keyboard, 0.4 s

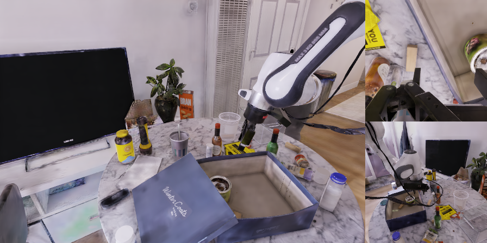R 217 409 615, -25 97 5, -30 -3 -95, 70. Camera 583, -1 44 90, 100 2 0

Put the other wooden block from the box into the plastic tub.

> a7 f15 s44 e2 l1
